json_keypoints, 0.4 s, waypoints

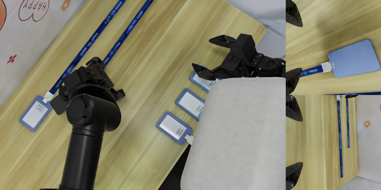R 224 -283 91, 78 1 -63, -1 -100 -3, 92. L 403 -60 52, -5 -36 -93, 94 -32 7, 92. Camera 204 52 1020, 9 -12 -99, -81 -59 0
{"right": {"points": [130.6, -284.5, 166.4, 224.6, -227.2, 93.0, 223.8, -338.9, 89.7]}, "left": {"points": [408.7, -17.3, 164.0, 455.8, -78.4, 56.3, 349.9, -42.3, 48.0]}}

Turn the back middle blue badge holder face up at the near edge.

{"right": {"points": [130.4, -284.5, 166.2, 224.4, -226.9, 92.7, 223.5, -339.3, 89.5]}, "left": {"points": [465.9, 68.7, 151.5, 522.7, 9.7, 47.3, 410.4, 8.5, 47.3]}}
